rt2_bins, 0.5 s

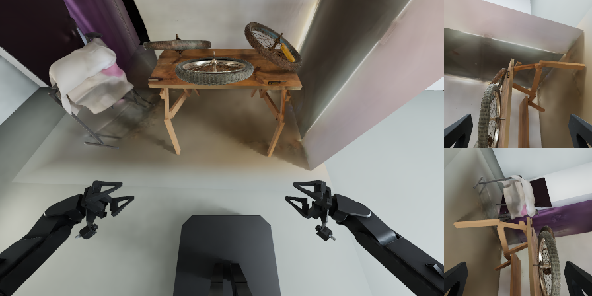R 324 -211 136, 41 90 -14, 31 1 95, 84. L 327 359 129, 41 -90 -11, -29 -2 -96, 84. Base. Camera 218 24 619, 50 0 -87, 0 -100 0

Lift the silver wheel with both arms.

0 128 128 128 128 128 128 37 128 128 128 128 128 128 40 148 128 128
